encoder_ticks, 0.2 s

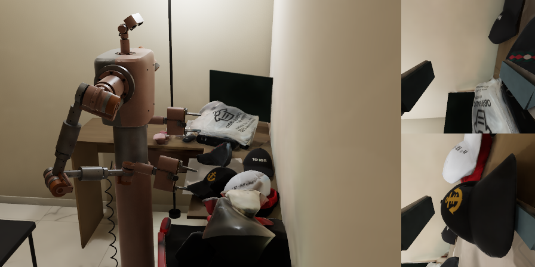R joints 69 -85 -129 -95 80 -44 -8, 317 -185 76, 98 -6 -17, -18 -29 -94, 78. L joints -42 -88 150 -125 124 48 6, 302 187 211, 100 1 -3, -3 0 -100, 78. Camera 528 -1772 873, -10 93 -34, 99 11 0
2834,1077,576,962,2961,1547,1955,78,1567,1048,3758,630,3455,2594,2121,78

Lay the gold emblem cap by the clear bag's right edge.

2814,1052,605,947,3011,1585,1892,78,1565,1053,3754,634,3456,2597,2113,78
